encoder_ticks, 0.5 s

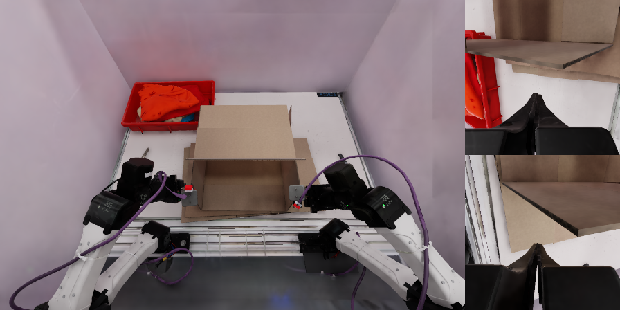R joints 34 35 49 -72 -9 -59, 124 -227 167, 35 41 -84, 92 2 39, 0. L joints -21 35 53 -65 18 71, 160 221 211, 50 -53 -69, -82 -1 -58, 0. Camera -122 25 855, 51 2 -86, 0 -100 -2
2432,2451,2608,1233,1950,1375,0,1804,2449,2653,1309,2250,2856,0

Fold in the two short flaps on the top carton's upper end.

2523,2398,2491,1478,1899,1431,0,1633,2407,2506,1486,2256,2724,0
